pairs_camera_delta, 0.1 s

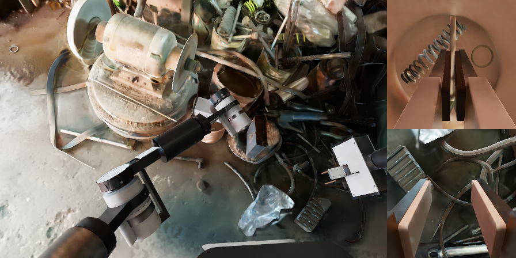R 390 141 750, -17 39 91, -21 -91 35, 27. L 73 -34 976, 1 18 98, 96 28 -6, 3. Camera 950, 5 -37 -93

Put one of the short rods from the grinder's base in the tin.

R: position x=+0 y=+0 z=+0 rotation rx=+0.0 ry=-0.1 rz=+0.0 grip=-1 | L: grip=-1
